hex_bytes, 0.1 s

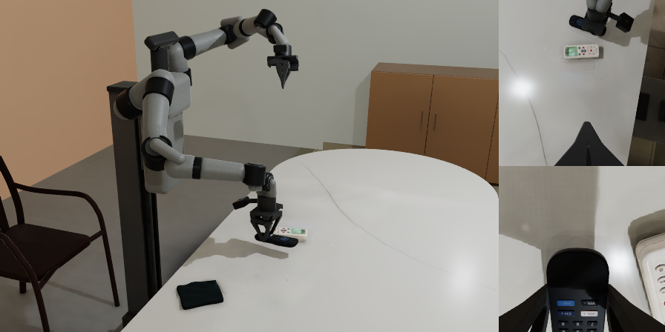R 53 775 1501, 1 100 -2, 48 1 87, 42. L 111 366 1785, -3 83 -55, -99 6 15, 0. Camera 822, 0 34 94, 100 0 0

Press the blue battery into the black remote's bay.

7FA7F483D80A7F67F5B01800800800800800800FFF
